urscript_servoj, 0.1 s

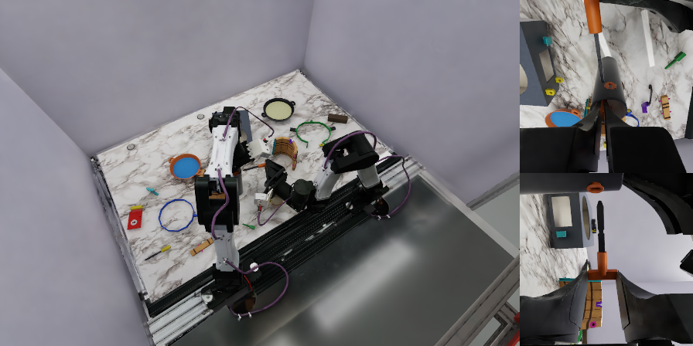R joints 73 117 34 87 56 -94, 258 0 126, 96 28 3, -3 -1 100, 41. L joints -33 106 98 -78 14 75, 299 107 148, -7 -25 -97, -95 32 -2, 3. Camera -183 311 940, 45 -29 -85, -54 -84 0
servoj([1.2751, 2.0444, 0.5968, 1.5257, 0.9860, -1.6454]) # right
rq_move(129) # right
servoj([-0.5772, 1.8523, 1.7164, -1.3529, 0.2513, 1.3135]) # left
rq_move(246) # left

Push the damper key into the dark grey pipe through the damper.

servoj([1.3008, 2.0903, 0.6317, 1.5548, 1.0449, -1.6872]) # right
rq_move(162) # right
servoj([-0.5788, 1.8473, 1.7097, -1.3648, 0.2673, 1.3125]) # left
rq_move(255) # left
